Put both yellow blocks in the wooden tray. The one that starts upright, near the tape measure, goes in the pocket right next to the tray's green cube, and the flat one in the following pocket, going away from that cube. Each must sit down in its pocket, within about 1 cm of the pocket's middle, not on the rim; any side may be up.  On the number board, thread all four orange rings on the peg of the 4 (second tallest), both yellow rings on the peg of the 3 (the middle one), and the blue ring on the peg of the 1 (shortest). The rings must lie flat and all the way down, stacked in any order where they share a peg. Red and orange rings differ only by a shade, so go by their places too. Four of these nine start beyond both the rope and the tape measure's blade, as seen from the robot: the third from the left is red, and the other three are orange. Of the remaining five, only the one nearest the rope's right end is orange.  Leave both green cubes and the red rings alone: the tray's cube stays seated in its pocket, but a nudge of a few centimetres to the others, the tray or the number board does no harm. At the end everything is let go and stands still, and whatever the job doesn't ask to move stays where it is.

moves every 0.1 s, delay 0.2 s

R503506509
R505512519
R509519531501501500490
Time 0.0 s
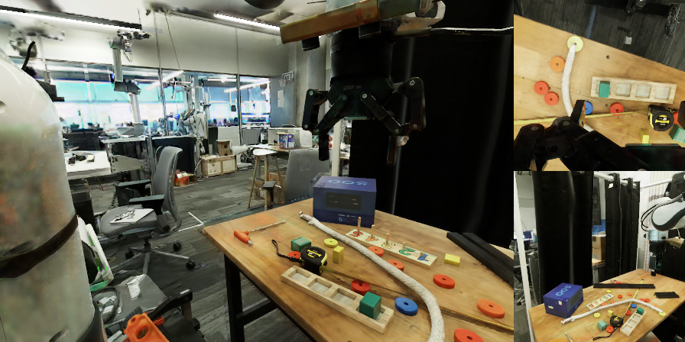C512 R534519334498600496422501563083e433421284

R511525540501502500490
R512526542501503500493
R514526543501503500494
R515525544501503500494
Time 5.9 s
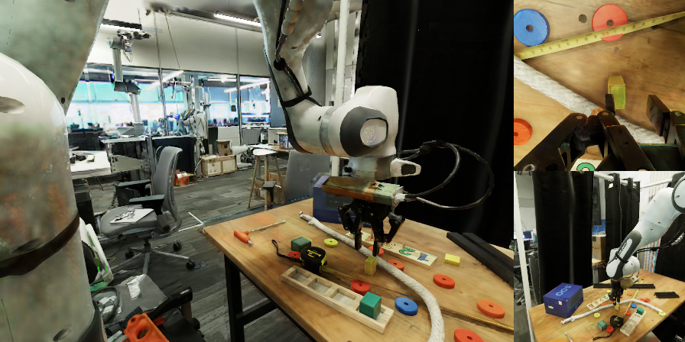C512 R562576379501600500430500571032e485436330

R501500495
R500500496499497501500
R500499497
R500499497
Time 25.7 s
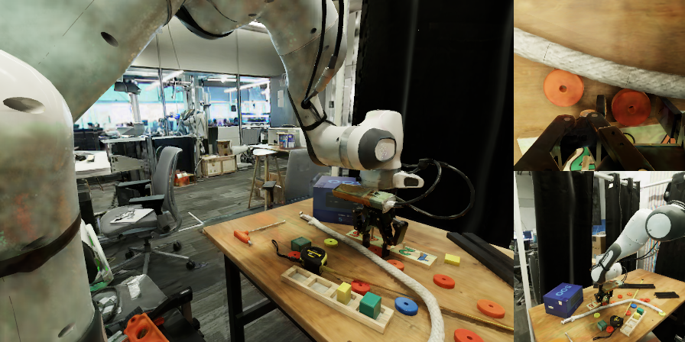C512 R575587397499600497449502586048e495453344

R502501502503498500500
hold
hold
hold
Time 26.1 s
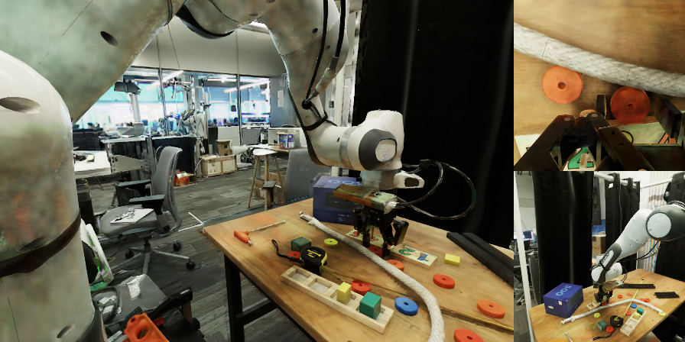C512 R576587397500600499447501585048e496453344

R498500501
R497500501
R498499500
hold
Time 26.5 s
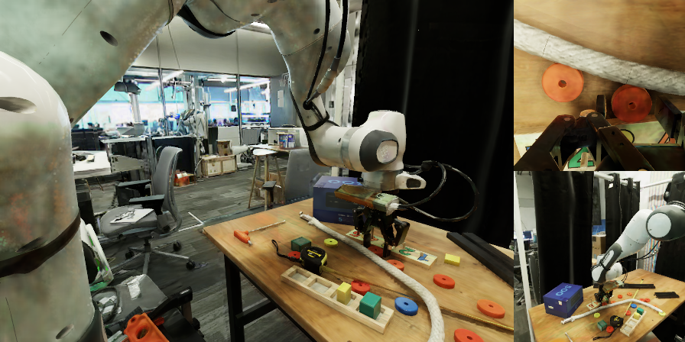C512 R576587398499600500447499585048e496454343

hold
hold
R499499499499500499460
R499499499499500499460
R499499499499500499460
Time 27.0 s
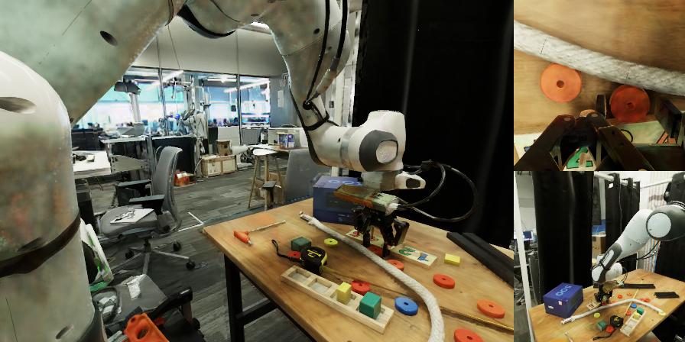C512 R576587398499600500447499585045e496454343

R499499499499500500465
R499499498499500500465
R499499498499501500465
R499499498
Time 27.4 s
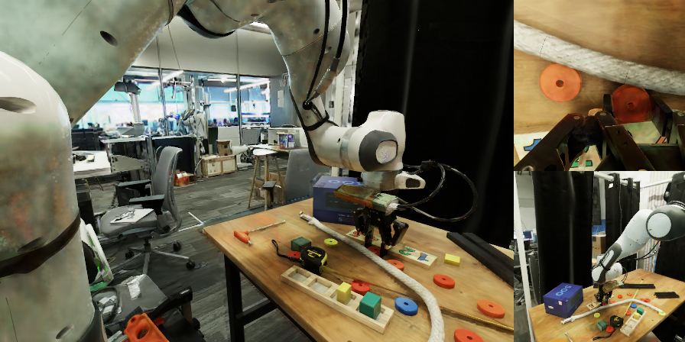C512 R576587398499600500447499585036e496454343

R499499498
R499500498
R499500499
R501498495
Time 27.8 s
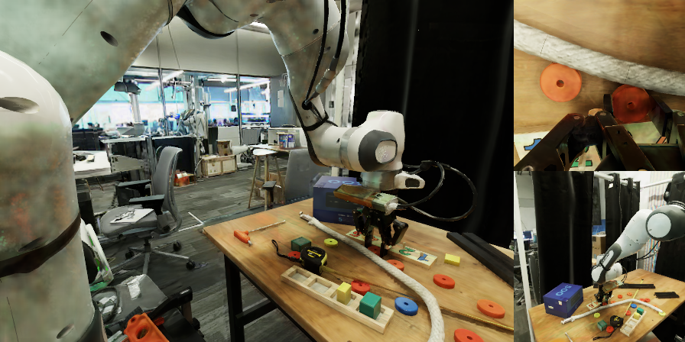C512 R576587398500600500447500585036e496454344

R503496492
R503485493
R502473495
R500465498500506500490
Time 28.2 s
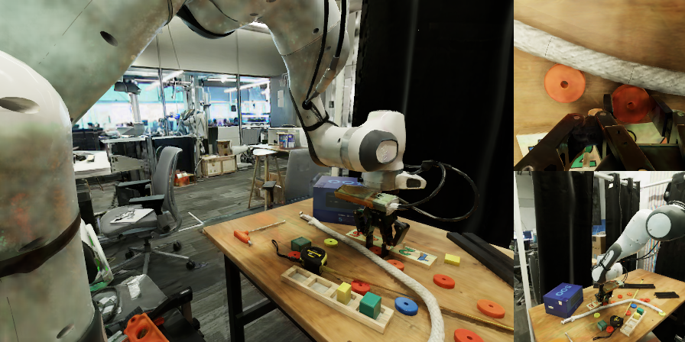C512 R577587396500600499448501585036e496453343

R498462500500513501490
R497465501500519501490
R496470502500523501490
R496474504500526501490
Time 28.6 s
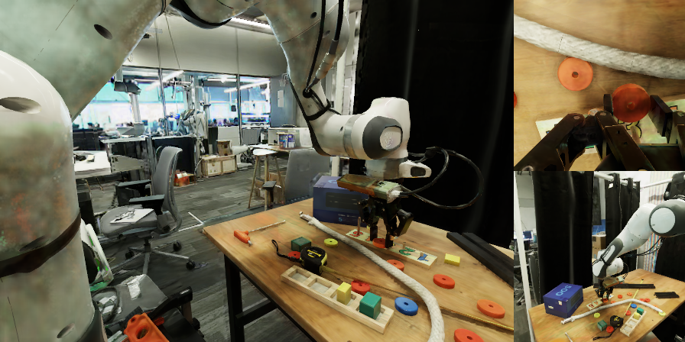C512 R578578396501600500456501590036e493449342

R496477506500527501490
R497479510500527502490
R499480513500528502490
R502483518501528501490
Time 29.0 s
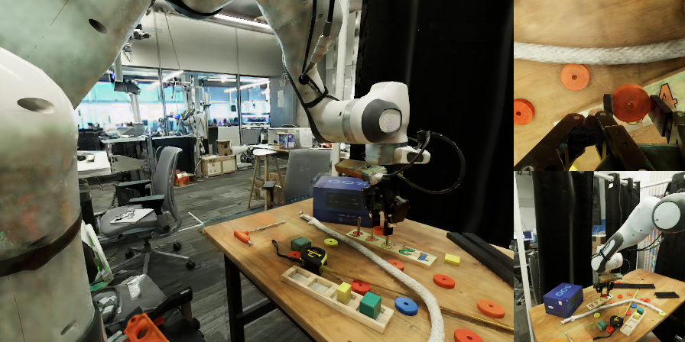C512 R578571397501600499482501598036e490446342

R505487522501528501490
R506492525500527501490
R507497527500527501490
R509503528500527501490
